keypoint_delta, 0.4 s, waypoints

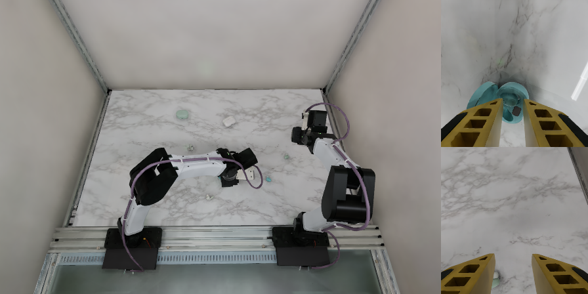R 341 835 556, 9 77 63, 99 -2 -11, 39. L 40 916 406, 4 95 30, 8 30 -95, 21. Camera 951, 0 86 51, 100 -1 0

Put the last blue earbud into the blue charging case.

R500500500496500501504500500 L489447508494499505492502497
